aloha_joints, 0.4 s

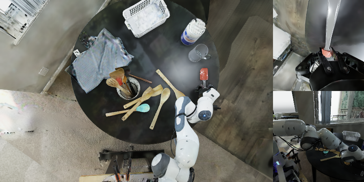R joints -44 87 12 -51 5 178 -52, 690 -544 33, 56 -32 -76, 9 94 -33, 35. Camera 578 -54 1390, 7 -1 -100, -5 -100 0
[-0.770, 1.527, 0.209, -0.895, 0.080, 3.110, -0.911, 0.40]

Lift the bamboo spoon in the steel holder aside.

[-0.822, 1.098, 0.240, -1.519, 0.089, 3.284, -0.910, 0.40]
